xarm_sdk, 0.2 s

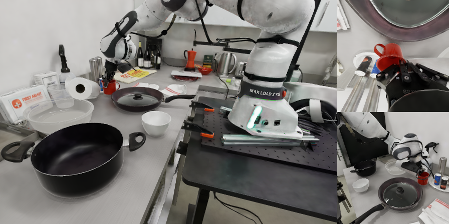R 765 -296 89, 35 4 -93, -8 100 1, 6. Camera 165 563 432, 19 -87 -46, -97 -25 7
arm.set_servo_cartesian([765.1, -295.7, 88.7, 179.5, 20.8, -175.6])
arm.set_gripper_position(61)

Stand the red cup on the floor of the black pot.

arm.set_servo_cartesian([743.9, -267.2, 156.6, 179.9, 20.2, -175.9])
arm.set_gripper_position(4)
